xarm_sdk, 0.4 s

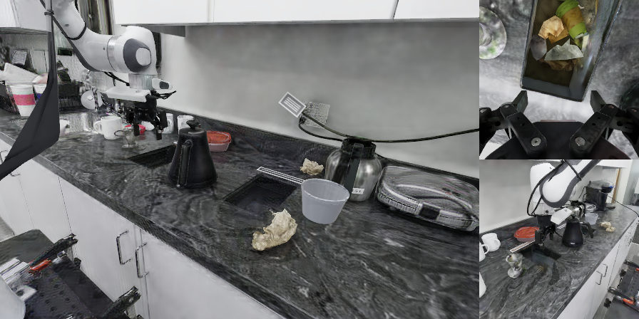R 522 243 87, 0 0 -100, 27 -96 0, 88. Camera 20 -467 356, 78 50 -37, 56 -83 7
arm.set_servo_cartesian([522.5, 242.6, 87.1, 180.0, 0.1, 15.8])
arm.set_gripper_position(850)

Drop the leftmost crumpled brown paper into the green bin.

arm.set_servo_cartesian([524.0, 243.9, 88.2, 180.0, 0.1, 15.8])
arm.set_gripper_position(847)
